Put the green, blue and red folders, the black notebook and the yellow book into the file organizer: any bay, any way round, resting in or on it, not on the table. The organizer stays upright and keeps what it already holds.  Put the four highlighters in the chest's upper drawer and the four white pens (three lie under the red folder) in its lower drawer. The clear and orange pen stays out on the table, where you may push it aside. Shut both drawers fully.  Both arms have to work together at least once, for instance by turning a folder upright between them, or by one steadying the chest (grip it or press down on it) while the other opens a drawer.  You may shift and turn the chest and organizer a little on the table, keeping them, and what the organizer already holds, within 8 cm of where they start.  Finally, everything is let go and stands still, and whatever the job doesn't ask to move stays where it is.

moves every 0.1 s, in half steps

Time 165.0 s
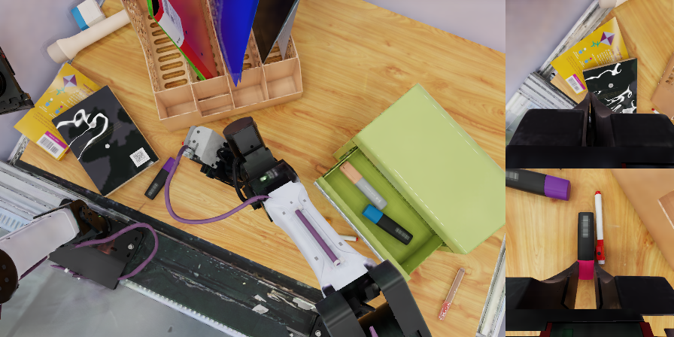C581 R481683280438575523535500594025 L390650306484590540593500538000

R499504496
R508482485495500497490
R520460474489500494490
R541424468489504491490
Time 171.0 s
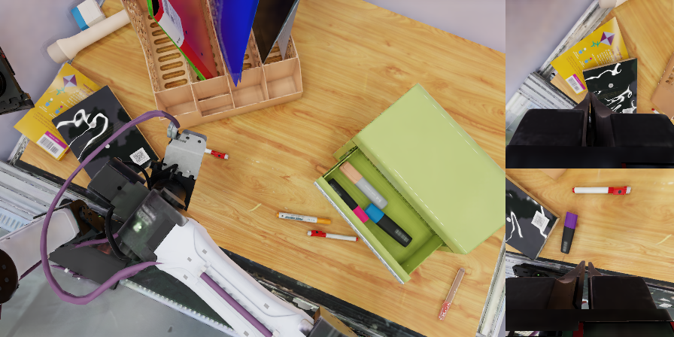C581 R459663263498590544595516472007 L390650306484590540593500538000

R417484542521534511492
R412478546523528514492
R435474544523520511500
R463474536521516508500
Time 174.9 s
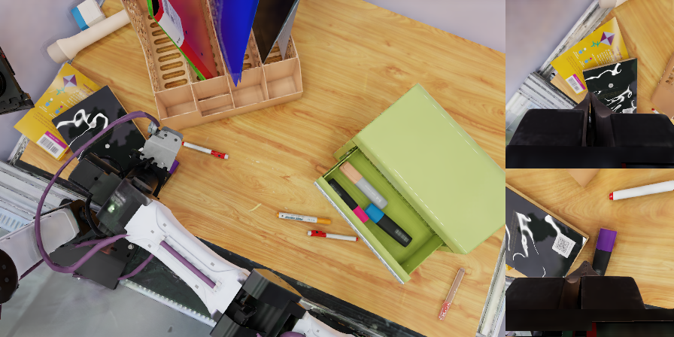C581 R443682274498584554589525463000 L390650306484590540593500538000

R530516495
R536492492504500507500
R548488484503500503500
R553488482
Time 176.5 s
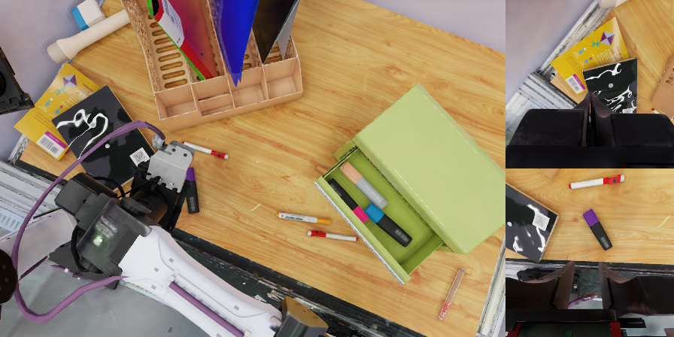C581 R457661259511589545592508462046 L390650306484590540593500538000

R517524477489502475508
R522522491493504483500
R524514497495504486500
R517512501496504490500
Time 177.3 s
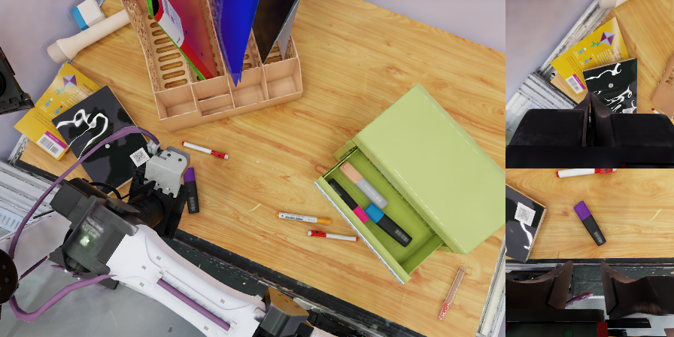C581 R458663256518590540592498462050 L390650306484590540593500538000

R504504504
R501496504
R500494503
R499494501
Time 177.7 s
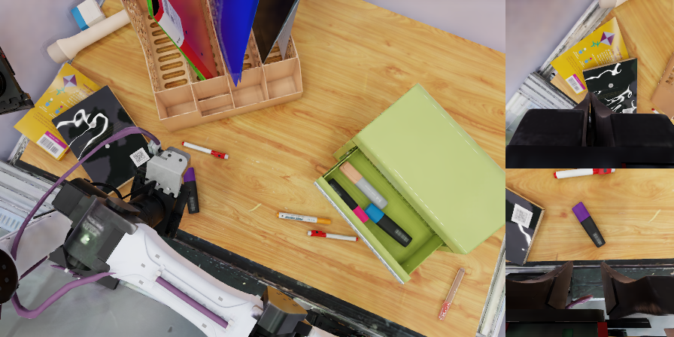C581 R458664256519589541592497461050 L390650306484590540593500538000

R500494500
R500496500
R500496500
R500496500
R501496499
R501496499
R501496499
R501496499
hold
R476494518512484511500
R451492538526468520500
R445490546538450525500
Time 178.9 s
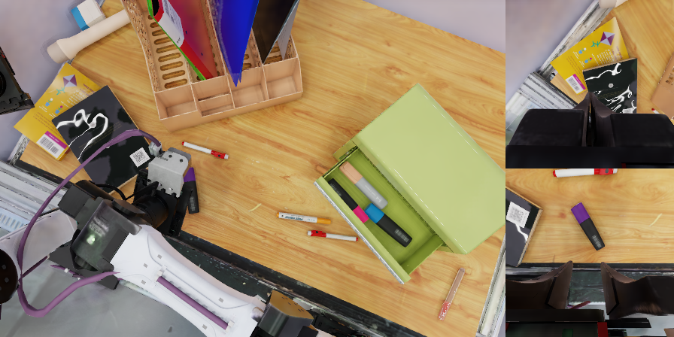C581 R459667257517588543594498467050 L390650306484590540593500538000

R436476557548436532500
R453482553547428525500
R463488549544424520500
R490518546528430504500
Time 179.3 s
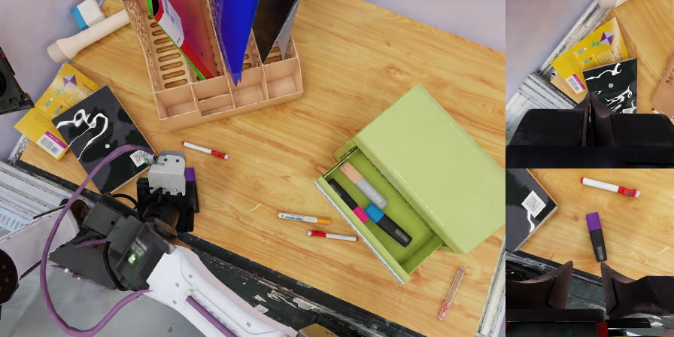C581 R460670259497582557600505498050 L390650306484590540593500538000

R517542543512440489500
R519548545501460489500
R515550538495474491500
R494546524497484500500
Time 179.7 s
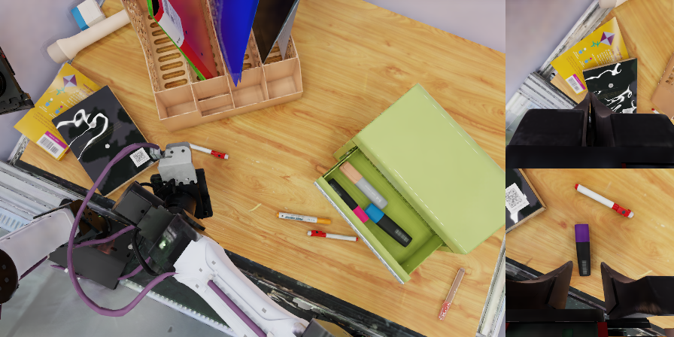C581 R466675265494581558599498513050 L390650306484590540593500538000

R482554510497488503500
R484562501496490501500
R487564498493492501500
R486550499494494502500
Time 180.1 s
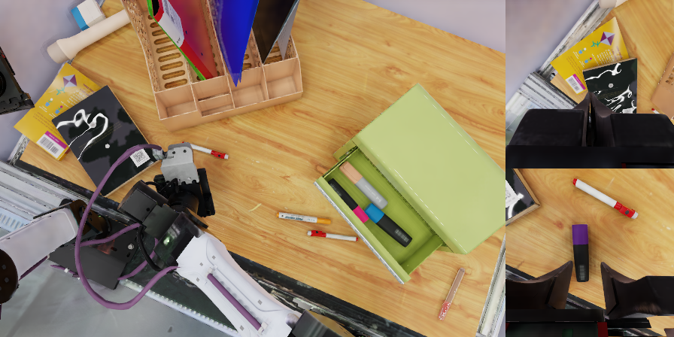C581 R467680265494582557599496515050 L390650306484590540593500538000

R484536501496494504500
R483528502497494505500
R483528502496494504500
R484528501496494504500
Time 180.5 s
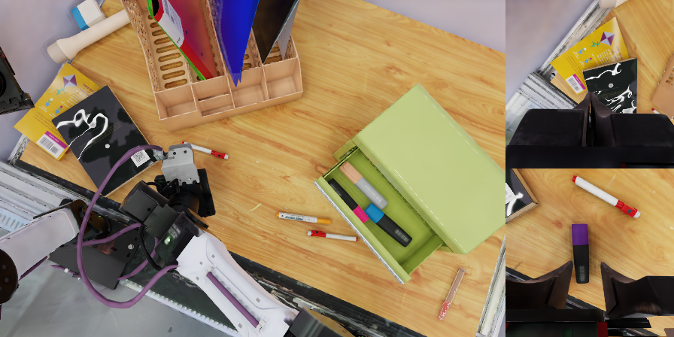C581 R467681265494582557599497515050 L390650306484590540593500538000

R483526502496494504500
R486522502497494503500
R491514502
R494506502
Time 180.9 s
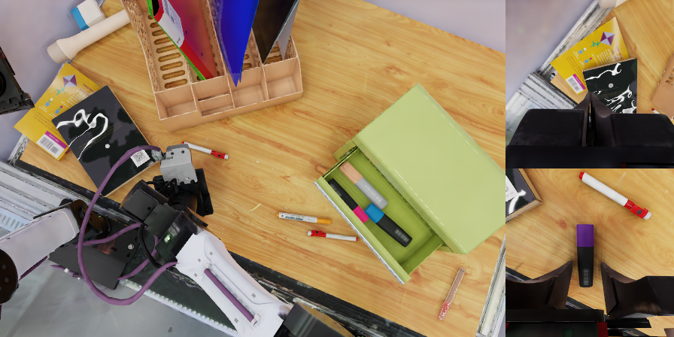C581 R465683265491582556598498518050 L390650306484590540593500538000

R499506501
R503506500
R504506499
R504506499
R504506499
R504506499
R504506499
R504504499
R504504499
R504504499
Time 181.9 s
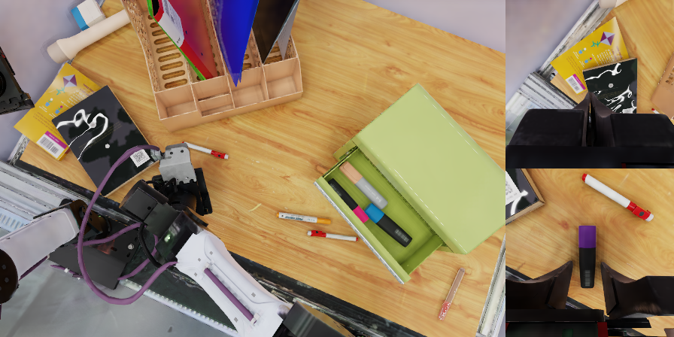C581 R464684265490582556598499518050 L390650306484590540593500538000

R504504499499502499460
R504504499499502499460
R506504498500502497460
R506504495497500497474
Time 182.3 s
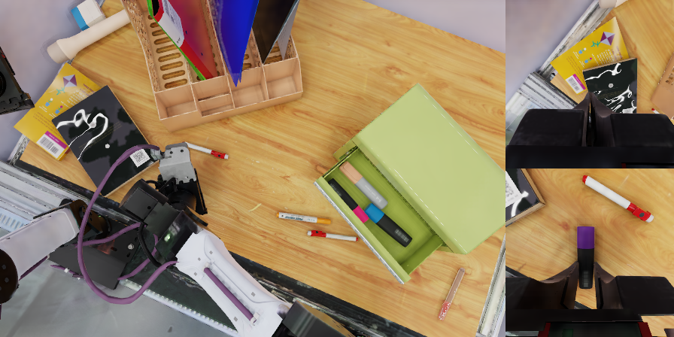C581 R464684265490582556598499518026 L390650306484590540593500538000

R506504495497500497474
R504504496499500499474
R504504496
R504504496
R504504496
R504504496
R504504496
R504504496
R504504496
R504504496
R504504496
R504504496
R504504496
R504504496
R504504496
R509482489495498494490
R515458484492496491490
R524424479492482494490
R527390479496468501490
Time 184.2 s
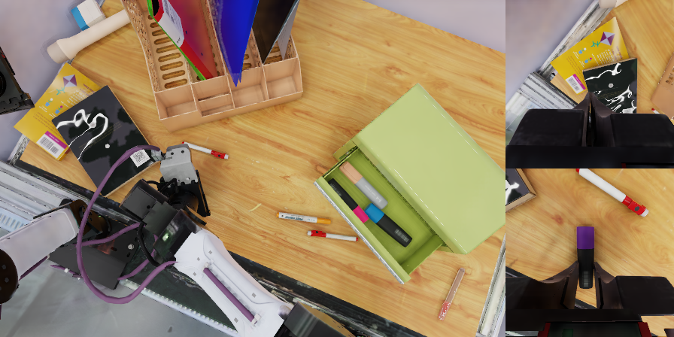C581 R468683263494585552598494521027 L390650306484590540593500538000

R558370472495446510490
R585352469498430518490
R607348469500424524490
R612354472501424526490
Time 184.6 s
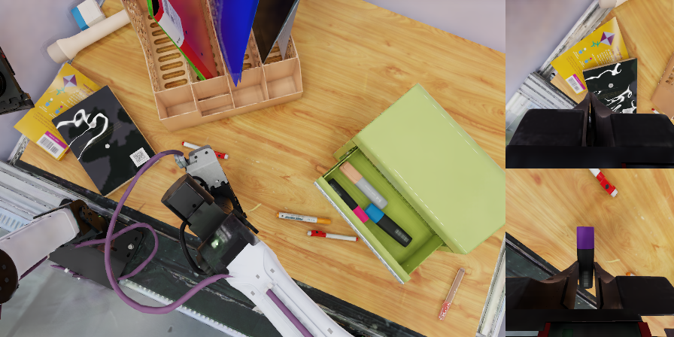C581 R486670257482590540590498544026 L390650306484590540593500538000

R612372470504428523490
R617390463505434517490
R621402462509442513490
R624406465512450511490
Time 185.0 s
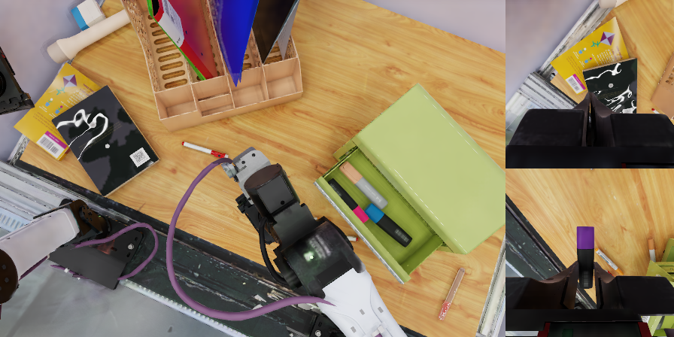C581 R509657253471590532578504562027 L390650306484590540593500538000

R625410469518460508490
R626414470522466507490
R626422470525472504490
R628426472527476503490
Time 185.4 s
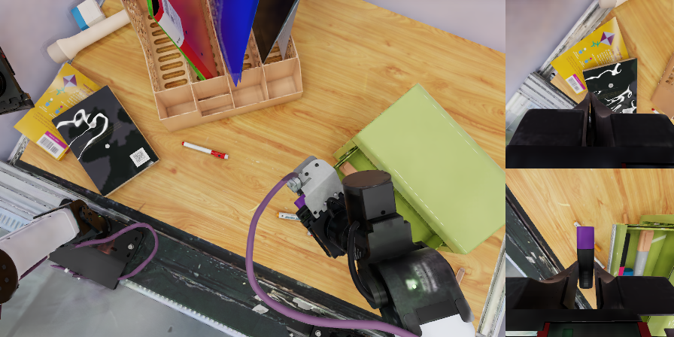C581 R533648250469589533574501567027 L390650306484590540593500538000

R626428476530478500490
R625430477534480499490
R624430492538486498490
R621426507546490494490
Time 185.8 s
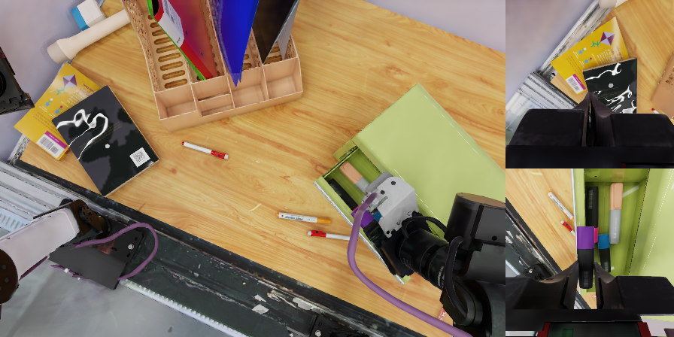C581 R558644244472588538577497564027 L390650306484590540593500538000

R582458523544492493490
R543490534542492492490
R504522531536488495490
R490542528530488497490
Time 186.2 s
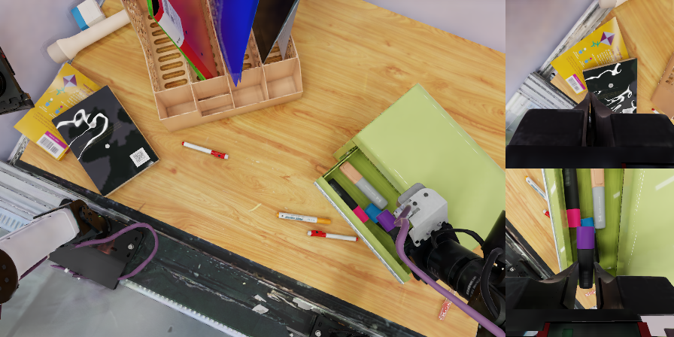C581 R567649243474587542578494562027 L390650306484590540593500538000

R488532529528490499490
R491516532530492497490
R491490535530492497490
R489480526526492499490
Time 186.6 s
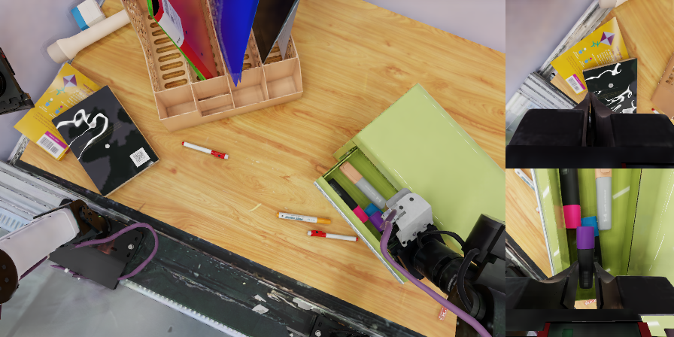C581 R567656243474586544578491562027 L390650306484590540593500538000

R486476520521492503514
R488478519520494501507
R486478518520492501506
R481480512517494504500
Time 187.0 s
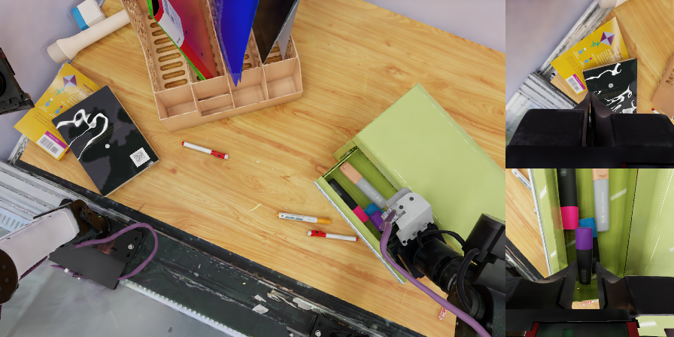C581 R567656244475585545577489563033 L390650306484590540593500538000

R484478512517494504500
R484478512517494504500
R484478512517494504500
R484480512515494505500
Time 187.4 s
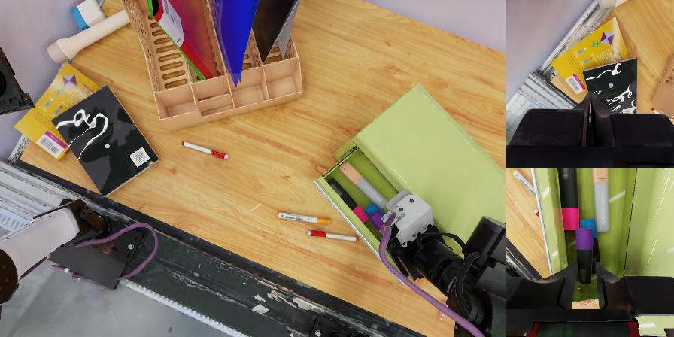C581 R567655244474584548577488563033 L390650306484590540593500538000

R488484511511496503500
R492490509507498502500
R500496508
R501496507
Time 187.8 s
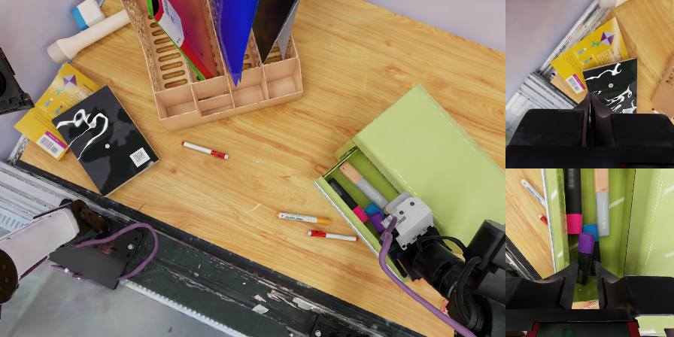C581 R565654245472582550576487564033 L390650306484590540593500538000

R502498506
R504498504
R504498504
R505498503
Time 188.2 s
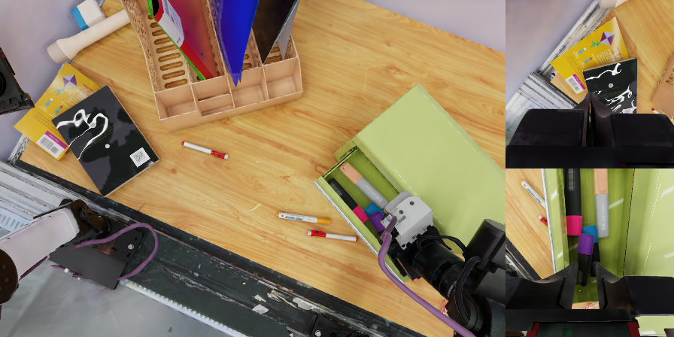C581 R565654245471581551576487564033 L390650306484590540593500538000

R504500502
R504500502
hold
hold
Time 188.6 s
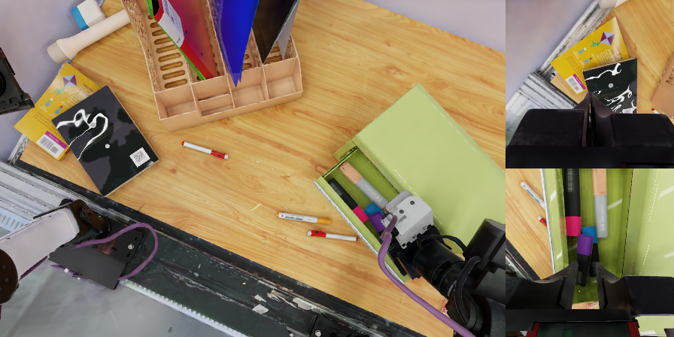C581 R565653245472581551576486564033 L390650306484590540593500538000

hold
hold
hold
hold
hold
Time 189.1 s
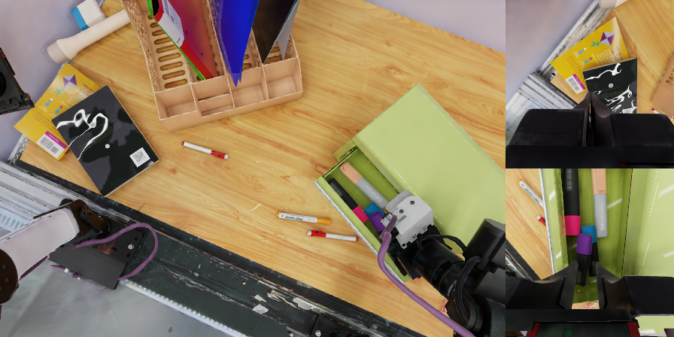C581 R565654245472581551576486564033 L390650306484590540593500538000

hold
hold
R505476488492506500500
R509452474485512498500
R510420472486530478500
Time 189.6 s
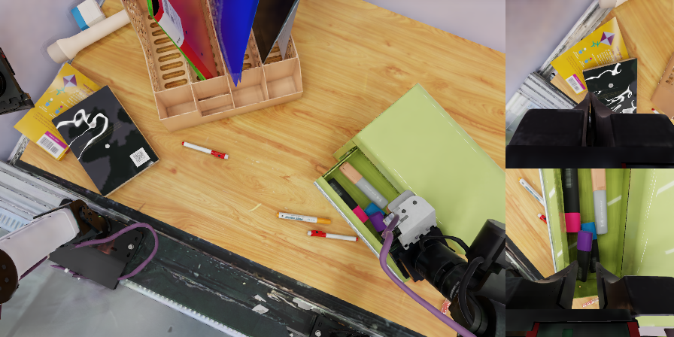C581 R566651244475583550578486562033 L390650306484590540593500538000

R508398476490544458500
R480430472494552439493
R469464466498562429493
R461502460499562423490
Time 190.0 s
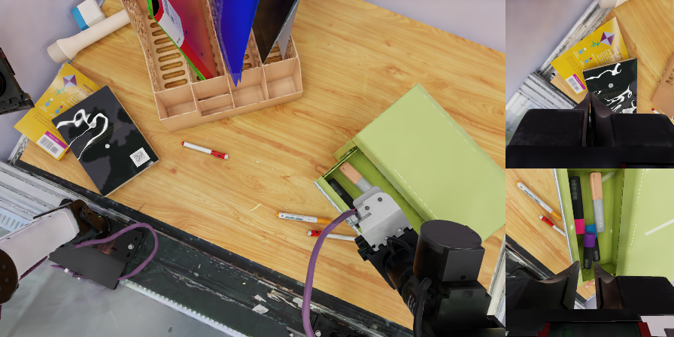C581 R556640243501586550577467555026 L390650306484590540593500538000

R466520458500562422494
R475532469503562419490
R479532479510558418493
R486528499524554419490
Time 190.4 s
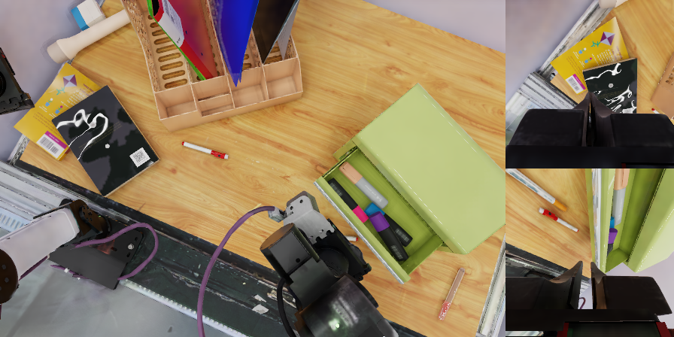C581 R544650237541582540567443547015 L390650306484590540593500538000

R486516520538548423493
R495516542548540428492
R500522554549530429500
R521516562539518441492
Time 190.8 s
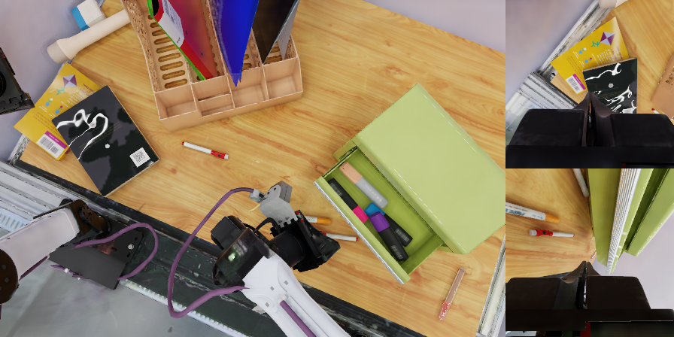C581 R540661241573556538550417527002 L390650306484590540593500538000

R533504570527508452500
R544484568516500470500
R547472565508496479500
R551464567505492485500
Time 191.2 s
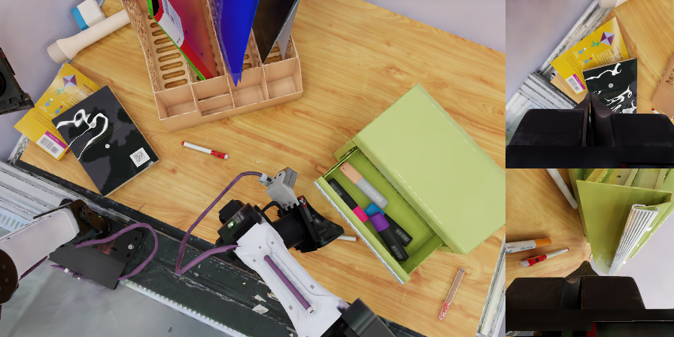C581 R545664248581545538541411519000 L390650306484590540593500538000

R553456568501488486500
R561454574501488486500
R571452576502490487500
R579454577502490485500
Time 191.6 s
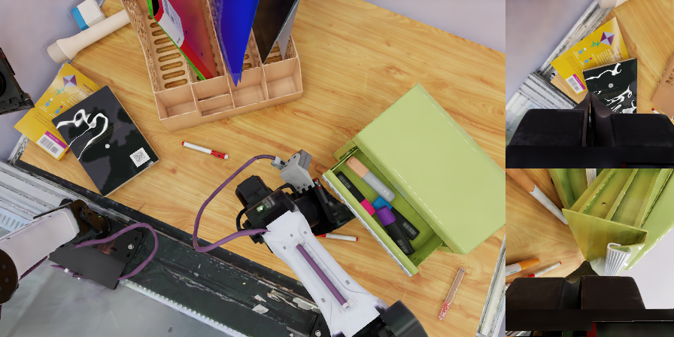C581 R552663257579548538544412520000 L390650306484590540593500538000

R582456577504492480500
R580456568504492480500
R576456561505494479500
R567456548504496480500
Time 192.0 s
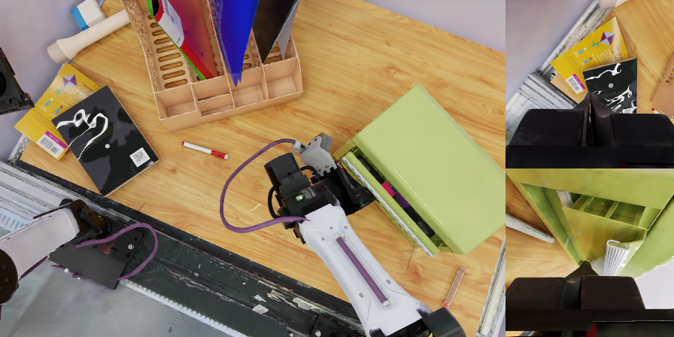C581 R562663266578548540543412521000 L390650306484590540593500538000

R557456537504500480500
R551458527504502480500
R550460517504504483500
R542462511504504483500
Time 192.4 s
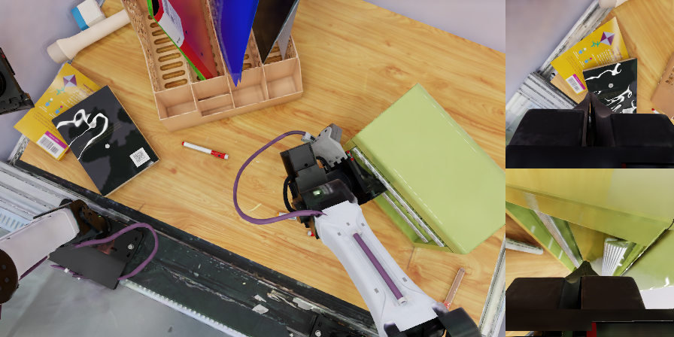C581 R567662270579547540542412522000 L390650306484590540593500538000

R534464505505504485500
R527464500505504485500
R524466497505504485500
R524466497504506486500
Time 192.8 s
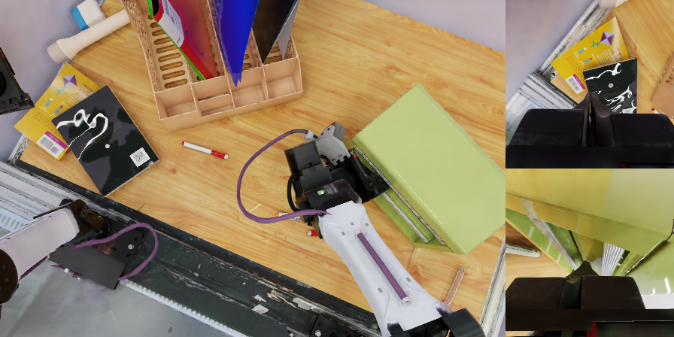C581 R568662270579547540541411522000 L390650306484590540593500538000

R524466497504506486500
R521466497504506486500
R521466497504506486500
R521470497505506488500
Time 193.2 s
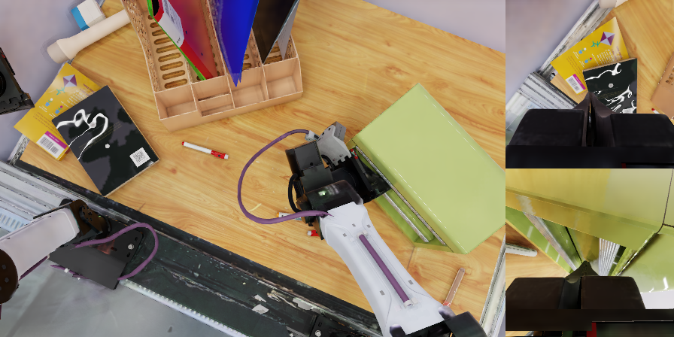C581 R568660270579546540540411522000 L390650306484590540593500538000

R517474498505506488500
R513482499503504492500
R506490500502502493500
R501496501
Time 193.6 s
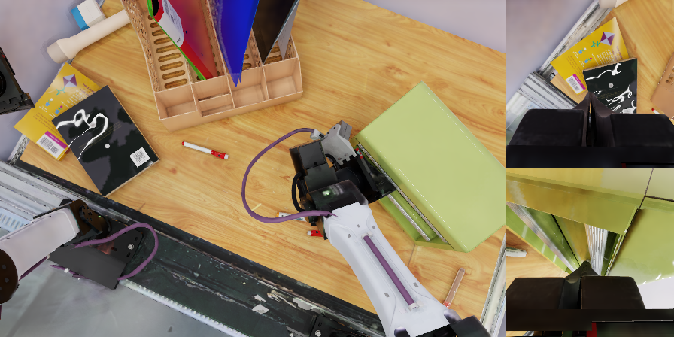C581 R570658270582542539537409520000 L390650306484590540593500538000

R499496501
hold
hold
hold
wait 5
